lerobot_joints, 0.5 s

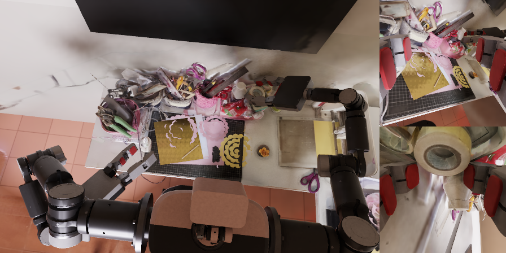R joints -35 81 -105 38 -119 71 108, 614 -177 146, 33 66 -68, -90 43 -2, 65. L joints -123 -47 77 115 -86 109 -154, 258 252 230, 79 -56 -24, -36 -75 55, 106. Camera 6 58 1296, 33 2 -94, 11 -99 1
{"right_j1.pos": -34.9, "right_j2.pos": 80.5, "right_j3.pos": -104.9, "right_j4.pos": 38.1, "right_j5.pos": -118.7, "right_j6.pos": 71.2, "right_j7.pos": 107.7, "right_grip.pos": 62, "left_j1.pos": -123.4, "left_j2.pos": -47.3, "left_j3.pos": 76.9, "left_j4.pos": 115.2, "left_j5.pos": -86.4, "left_j6.pos": 109.4, "left_j7.pos": -154.1, "left_grip.pos": 100}

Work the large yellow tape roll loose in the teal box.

{"right_j1.pos": -35.3, "right_j2.pos": 79.3, "right_j3.pos": -105.3, "right_j4.pos": 43.3, "right_j5.pos": -118.9, "right_j6.pos": 73.8, "right_j7.pos": 111.8, "right_grip.pos": 61, "left_j1.pos": -123.7, "left_j2.pos": -47.2, "left_j3.pos": 77.0, "left_j4.pos": 115.1, "left_j5.pos": -86.4, "left_j6.pos": 109.5, "left_j7.pos": -154.2, "left_grip.pos": 100}
